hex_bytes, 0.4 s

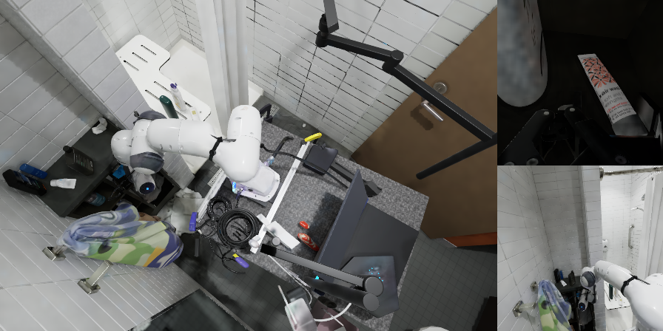R -646 1414 517, -52 60 61, 65 -18 74, 60. Camera 1267, 0 94 33, 100 0 0

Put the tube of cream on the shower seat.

8088038087FB813805CE1
